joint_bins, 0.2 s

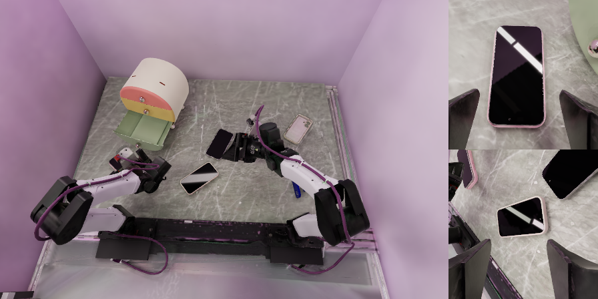R joints 25 79 40 1 -32 32, 263 -60 131, 38 77 -51, 35 -63 -70, 64. L joints -34 73 23 -29 -68 -78, 222 328 61, 58 73 -37, 79 -62 1, 89. Camera -162 -49 974, 47 1 -88, 4 -100 1

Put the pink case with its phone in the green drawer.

128 128 128 128 128 128 182 131 135 120 151 129 138 254
